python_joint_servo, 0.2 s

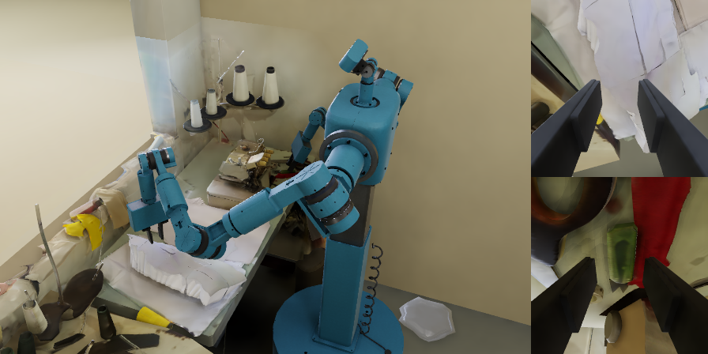R joints 106 -95 94 110 7 -104 -27, 387 -432 32, 38 19 -91, -45 89 0, 38. L joints -142 -73 135 -83 -48 110 -10, 572 386 198, 0 0 -100, -55 -84 1, 30. Camera -259 1452 1332, 31 -76 -56, -93 -38 0
right.servo_j([1.856, -1.650, 1.647, 1.922, 0.123, -1.821, -0.476])
right.gripper.move(0.038)
left.servo_j([-2.473, -1.265, 2.363, -1.454, -0.830, 1.923, -0.168])
left.gripper.move(0.030)

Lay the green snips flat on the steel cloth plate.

right.servo_j([1.850, -1.654, 1.646, 1.891, 0.119, -1.788, -0.484])
